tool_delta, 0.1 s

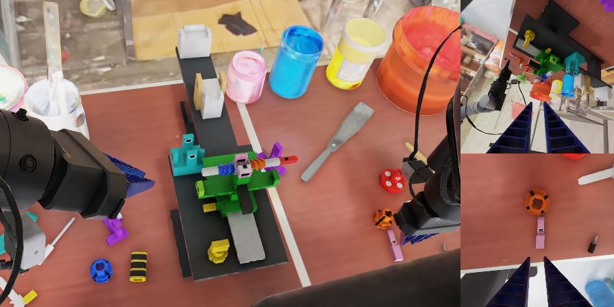R 456 784 337, -1 100 1, 98 1 18, 22. L -40 495 272, 61 74 29, -66 26 71, 18. Camera 856, 11 83 54, 99 -14 0

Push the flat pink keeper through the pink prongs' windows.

R494505515499498508501 L500500500500500500499
